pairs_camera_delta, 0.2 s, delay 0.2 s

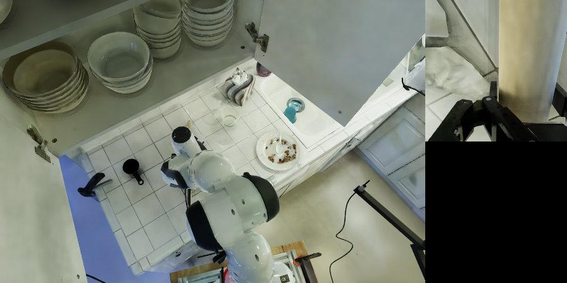R -108 97 1267, 1 35 94, -100 4 -1, 58. Camera 1201, 0 -45 -89

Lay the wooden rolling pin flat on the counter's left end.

position x=-28 y=+6 z=-58 grip=-41
